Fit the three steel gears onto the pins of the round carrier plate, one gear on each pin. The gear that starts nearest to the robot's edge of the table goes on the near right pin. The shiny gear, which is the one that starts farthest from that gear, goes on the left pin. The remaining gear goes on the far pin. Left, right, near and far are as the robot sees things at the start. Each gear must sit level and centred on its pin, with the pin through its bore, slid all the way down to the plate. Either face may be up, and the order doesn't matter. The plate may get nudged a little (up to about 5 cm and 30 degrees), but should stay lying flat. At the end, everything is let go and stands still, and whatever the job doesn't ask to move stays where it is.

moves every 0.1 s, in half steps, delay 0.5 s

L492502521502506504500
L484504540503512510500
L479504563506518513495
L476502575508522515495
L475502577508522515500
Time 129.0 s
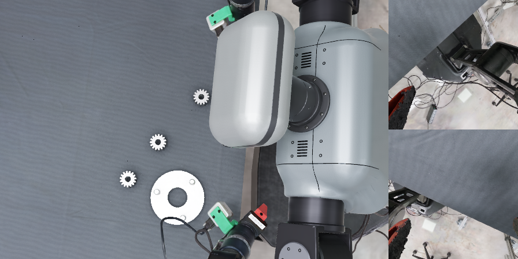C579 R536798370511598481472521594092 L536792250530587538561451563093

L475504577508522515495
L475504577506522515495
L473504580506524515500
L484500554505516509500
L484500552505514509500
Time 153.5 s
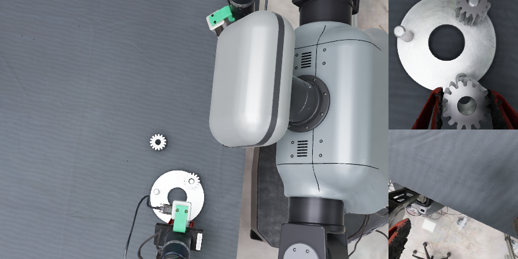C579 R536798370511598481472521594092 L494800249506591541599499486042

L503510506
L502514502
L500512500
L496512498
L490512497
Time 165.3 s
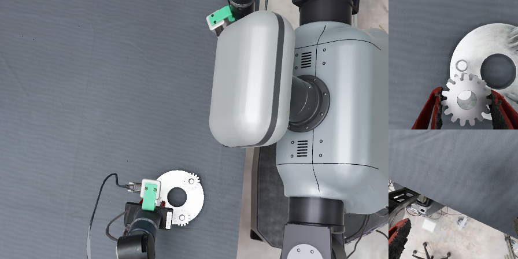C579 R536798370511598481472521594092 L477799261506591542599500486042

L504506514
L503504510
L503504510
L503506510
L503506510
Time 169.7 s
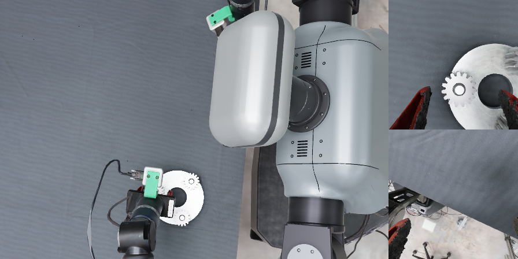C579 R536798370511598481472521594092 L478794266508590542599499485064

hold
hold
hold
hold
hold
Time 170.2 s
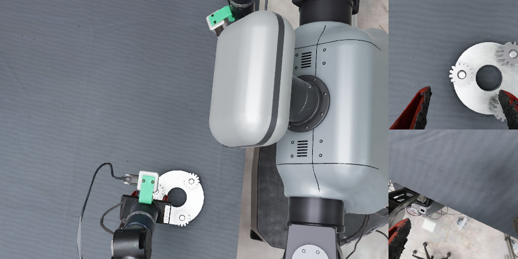C579 R536798370511598481472521594092 L477786264506590542599501485064

hold
hold
hold
hold
hold
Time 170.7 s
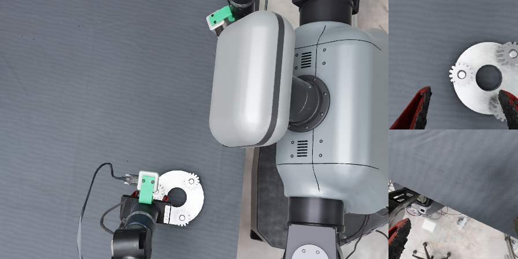C579 R536798370511598481472521594092 L477786264506590542599500485064

hold
hold
hold
hold
hold
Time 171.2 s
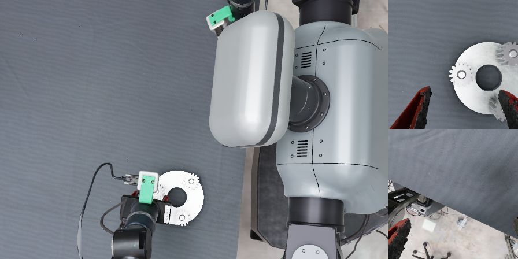C579 R536798370511598481472521594092 L477786264506590542599500485064

done
